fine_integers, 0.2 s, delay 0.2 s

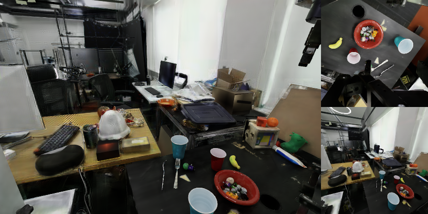R 319 -53 556, 6 19 -98, -17 97 18, 72. Camera 237 577 592, 71 -61 -35, -65 -76 1
31918,-5250,55552,-2471,30420,2920,7204

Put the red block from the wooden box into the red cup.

36192,-16560,47403,-3670,30581,2308,7200
